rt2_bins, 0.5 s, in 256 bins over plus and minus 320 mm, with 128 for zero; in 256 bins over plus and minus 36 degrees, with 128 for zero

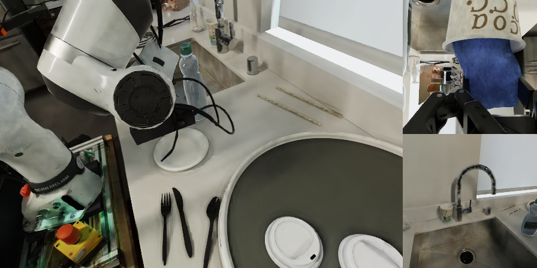R 302 41 154, 5 90 -43, -100 6 0, 58. Camera 286 -498 442, 17 70 -69, 91 -39 -16

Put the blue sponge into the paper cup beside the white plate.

0 128 128 128 128 128 128 116
